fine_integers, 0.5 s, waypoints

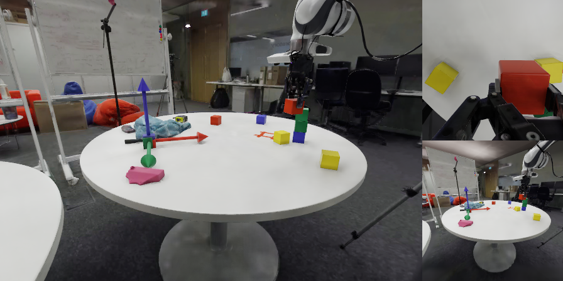R 599 -87 189, 2 0 -100, 88 -47 2, 51. Camera 236 660 308, 70 -64 -32, -67 -74 0
59855,-8728,18888,26847,16187,308,5070

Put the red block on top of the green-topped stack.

62683,-19527,21548,29925,9413,-12,1064
